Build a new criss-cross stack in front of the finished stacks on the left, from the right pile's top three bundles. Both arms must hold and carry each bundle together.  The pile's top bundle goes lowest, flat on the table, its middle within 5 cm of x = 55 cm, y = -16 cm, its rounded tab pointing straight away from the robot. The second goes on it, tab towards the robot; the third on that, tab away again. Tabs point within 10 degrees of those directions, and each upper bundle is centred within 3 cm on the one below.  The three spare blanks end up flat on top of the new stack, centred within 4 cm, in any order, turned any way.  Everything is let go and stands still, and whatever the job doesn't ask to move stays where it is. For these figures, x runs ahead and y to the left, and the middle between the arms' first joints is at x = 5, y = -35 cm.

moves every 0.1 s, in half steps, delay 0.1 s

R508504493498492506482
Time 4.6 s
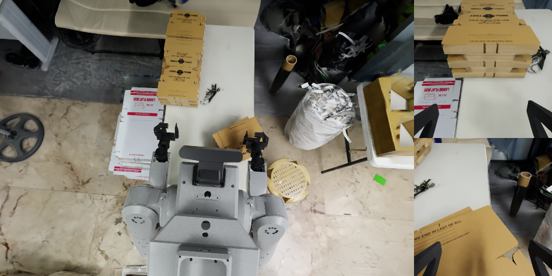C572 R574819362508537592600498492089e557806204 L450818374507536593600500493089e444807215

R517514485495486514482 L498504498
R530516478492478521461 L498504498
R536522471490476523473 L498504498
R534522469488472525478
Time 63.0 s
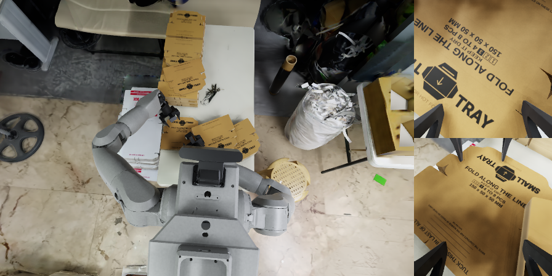C572 R478847358455566560580499560077e594808267 L453859389532585458418503443078e388767325

R488454495 L500434500
R519434492498494500513 L502424504502498500509
R558426492496488498513 L507424508502494500509
R586454495496486494508e600448526 L520444500500492498508
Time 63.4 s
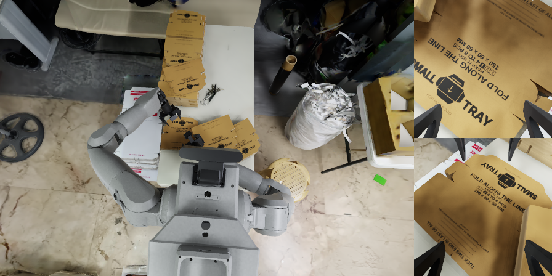C572 R479836355452567556577501564088e598805268 L455847388533584458419503442086e385764324

R596488503497488490500e607438530 L527464492500492498500
R588504501497486490500 L529474490500492500500
R554498500500492496500 L519482492
R552500494498492496500 L521488492500494500500
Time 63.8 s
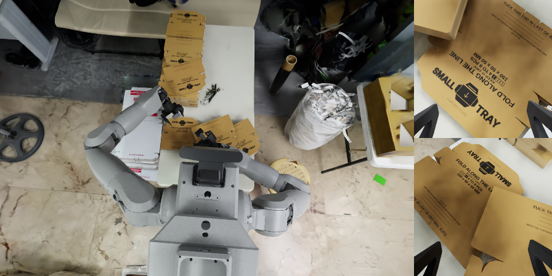C572 R497835357453571553572496569089e615795272 L461842387535584459421503438089e383762324

R555504488496488496500e565448513 L527492490500492500500
R573504488496484494500e579432516 L535490487500490500500
R567498509500492494500 L525494490
R565496513502494494500 L525498488498494500500
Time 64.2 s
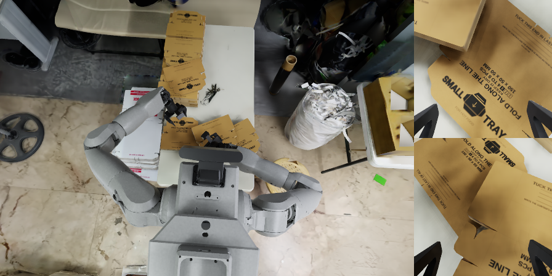C572 R508837354452575545566498575089e626787273 L466841385537584461425503434089e383763324

R556500496498490496500 L531498488498492500500
R567506485494486494500 L539498485498490500500
R560504499498492494500e546448504 L529496488
R560500503500492496500e544446505 L531498490500494498500
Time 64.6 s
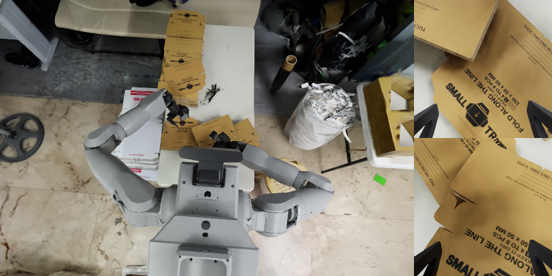C572 R519838352451578539560498580089e635777273 L471841383538585463429501429089e383764323

R562500501500488496500 L535498489500492498500
R574502494496486494500 L541498483498490498500
R558502499498494494500 L531498486
R558502503500494494500 L531498488498496498500
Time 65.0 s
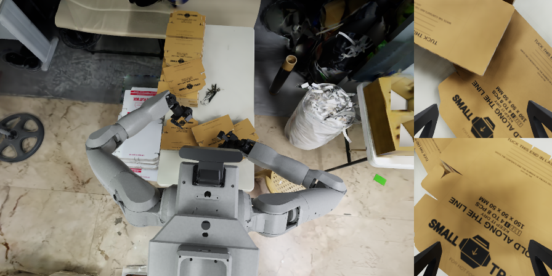C572 R531839352451580534555499584089e643768272 L477841381541584465434501425089e384765323

R554504496498490496500 L533498489500492500500
R556502492496488496500 L535498487500492500500
R560502501500492494500 L533498485500496498500
R534500503 L519498492
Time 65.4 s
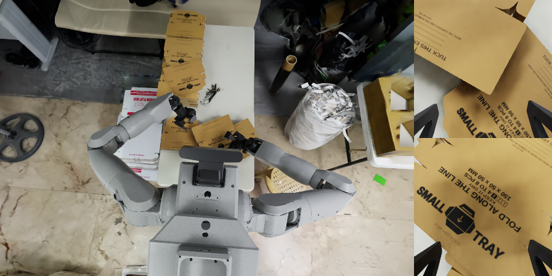C572 R541839351451582529549498587089e647761271 L482841380543584467438501422089e385766323

R522500498498496498500 L514498495498496500500
R517502493498494500500 L512498495
R522500494498494500500 L515498493
R526502498 L517496493500498498500
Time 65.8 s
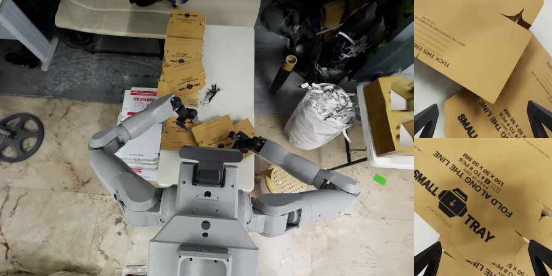C572 R544840351450582526546499589089e649758270 L484841379543584467439500420089e386767323

R520502498500498498500 L514498495
R514500497 L512498495
R512500495498496500500 L510498495500498498500
R514500495498496500500 L512496495
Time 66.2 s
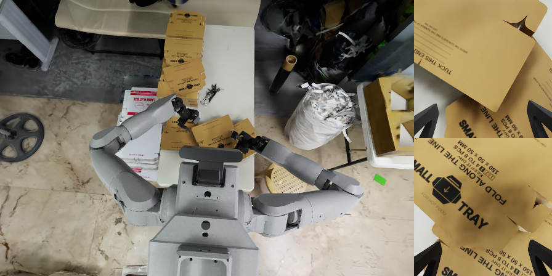C572 R548840350451583525545499590089e650756269 L486841379544584468441500420089e387767323

R512500497 L510496493
R506498498 L506496498
L504496498
L504498498
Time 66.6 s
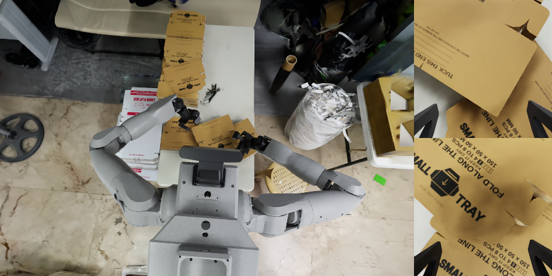C572 R550840350451584525544499590089e651755268 L487841378544584468441500419089e387768323

R498500498 L504498498
R498500498 L504498498
L502498500
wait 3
R498524498500496498500 L506524494500496500500
R498550496 L509550489
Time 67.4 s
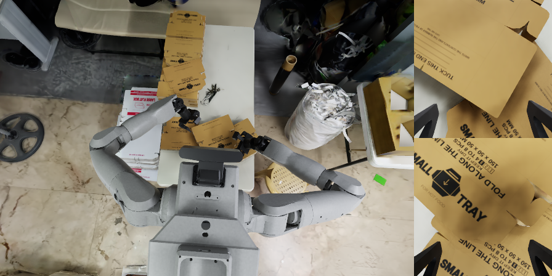C572 R550841350451584524543499590089e650756269 L488841378545584469442502419089e388769323

R496558498498498500493 L509558485498498502495
R484546501500500502493 L507558485498500502495
R484528501 L510532493
R484516501 L510514499
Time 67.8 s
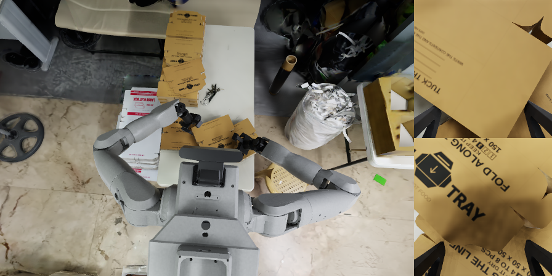C572 R549850351451584524542499591082e649759270 L490851375545583469443500418084e390772322

R484504505 L510504493
R485500507500500502500 L515500489500502500500
R474490506502498506500 L525496482498504496500
R466482507503496508500 L536492473495506492500
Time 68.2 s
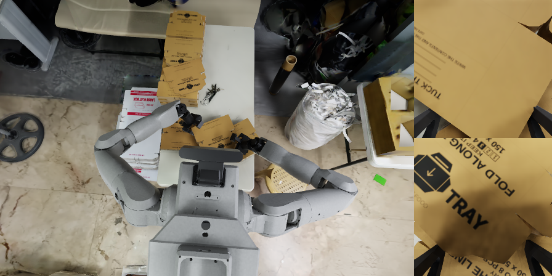C572 R548851351451584524542498591082e647760271 L491852375545584469443500418084e391773322

R452472508507494511500 L549486462493506490500
R437462511509492517500 L565482453491508487500
R425452512510492521500 L574478446489508483500
R415444511510490525500 L584474441488510481500e526528494
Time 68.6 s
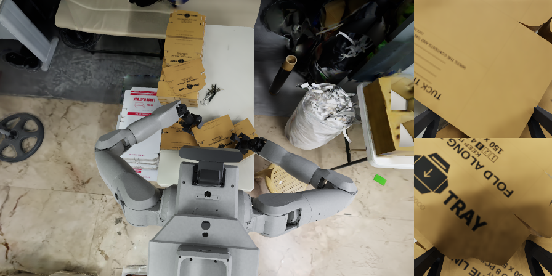C572 R548851352452584525542497591082e647761271 L491852375545584469444499417084e391773321

R417446510510490525500e484524505 L582474443490512481500
R415444511510490525495e484524505 L584470447492512479495
R413442511512490525495 L586462451492512477495
R411432513512490527495 L587450455492512477495
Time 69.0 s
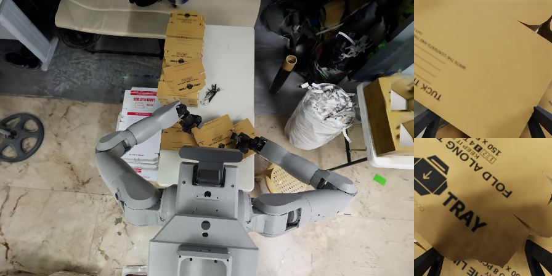C572 R548850353451584525542497591082e647761270 L491852374544584469445498417085e391775320

R411420515512490527505 L587438457494512476505
R413412513514490527500 L587430457494512476500
R415408515514490525500 L587426457494512476500
R413412515514488527500 L585432455492512477500
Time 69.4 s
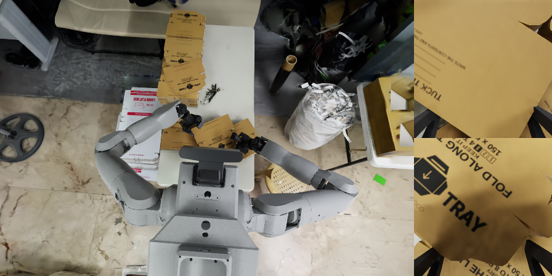C572 R548847352452584525542497591082e648760270 L491849374544584468444498417085e390774320

R411418517514488527500 L585438453492512477500
R411424517514488527500 L585444455492512477500
R413428515514488527500 L585450453492512477500
R413432515514488527500 L585452453492512475500
